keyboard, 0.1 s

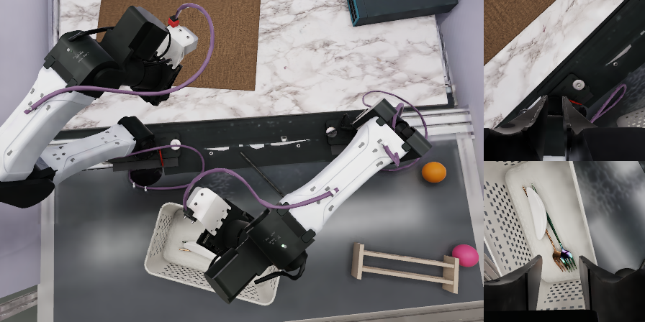R -34 679 -65, -52 85 11, 49 19 85, 42. L -178 663 251, 28 92 28, 75 -3 -66, 18. Camera 849, 0 99 14, 100 0 0

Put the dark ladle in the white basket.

R> d10 f2 w7 e1 l1 x4 L> x1
